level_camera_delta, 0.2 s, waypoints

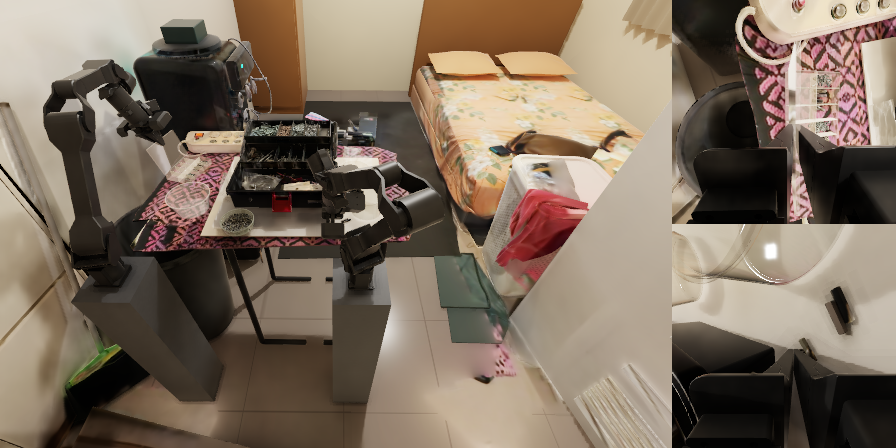R -10 623 680, -4 85 53, 1 53 -85, 0. L -572 535 917, 32 94 13, 93 -28 -24, 1. Camera 628, 0 70 71, 100 0 0

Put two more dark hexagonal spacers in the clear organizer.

R500500492500500500501 L500500500500500500499
